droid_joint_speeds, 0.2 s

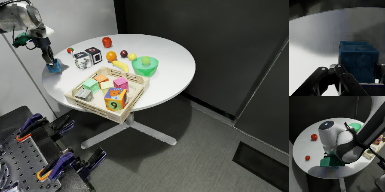R joints 26 40 22 -108 -25 145 92, 418 468 63, 1 0 -100, 46 89 1, 48. Camera 206 -426 480, 55 50 -67, 66 -75 -2

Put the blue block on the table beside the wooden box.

[-0.17, -0.09, 0.06, -0.23, -0.08, 0.10, -0.37, 0.91]
